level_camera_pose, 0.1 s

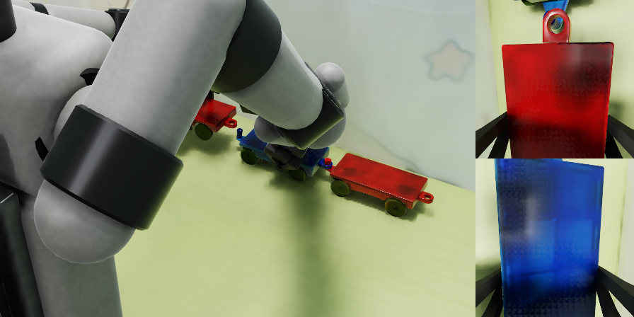R 96 758 1058, -12 91 40, 48 -30 82, 76. L -77 726 1146, 37 92 12, -48 30 -82, 77. Camera 792, 0 59 81, 100 0 0
R524690514488591540548470582076 L481682537537592512452530418077

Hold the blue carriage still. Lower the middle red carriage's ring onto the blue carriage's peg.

R524689514488591540548470582070 L484682538537592512451530418071
